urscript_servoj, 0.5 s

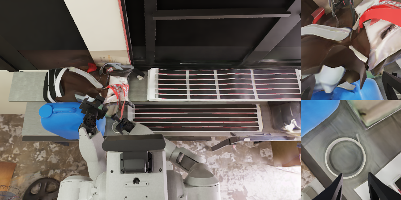R joints -12 -12 61 83 -31 -52 -14, 398 161 82, 27 35 -90, 74 -67 -4, 35. L joints -15 -5 7 -141 -69 46 67, 443 251 461, 78 1 -62, -33 -84 -43, 89. Camera 62 -40 1580, 33 -1 -94, -2 -100 0
servoj([-0.2178, -0.2114, 1.0595, 1.4402, -0.5436, -0.9009, -0.2358]) # right
rq_move(156) # right
servoj([-0.2643, -0.0904, 0.1164, -2.4558, -1.2081, 0.8010, 1.1636]) # left
rq_move(3) # left

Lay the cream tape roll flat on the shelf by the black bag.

servoj([-0.2227, -0.2132, 1.0591, 1.4337, -0.5372, -0.8949, -0.2497]) # right
rq_move(153) # right
